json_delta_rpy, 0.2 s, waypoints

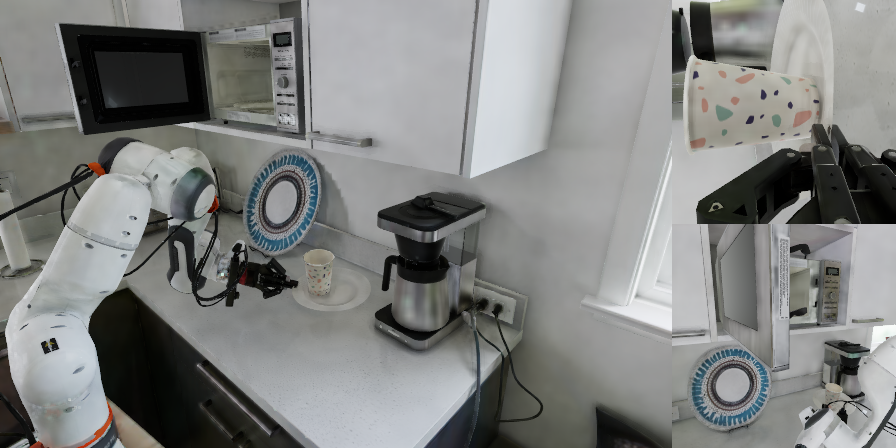R 606 20 91, 50 -84 -21, -10 18 -98, 2. Camera -168 -722 684, 75 56 -36, 60 -80 -1

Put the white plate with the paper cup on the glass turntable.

{"arm": {"position": {"x": 1.9, "y": 1.1, "z": -0.5}, "rotation": {"roll": 0.1, "pitch": 0.1, "yaw": 0.0}, "grip": 0.01}}
